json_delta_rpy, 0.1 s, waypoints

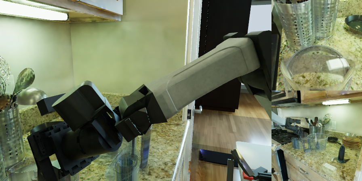R 538 232 103, 88 -15 -45, -18 -98 -1, 74. Camera 233 528 378, 37 -90 -24, -93 -38 0

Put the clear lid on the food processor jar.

{"arm": {"rotation": {"roll": -0.6, "pitch": 0.2, "yaw": -0.4}, "grip": 0.46}}
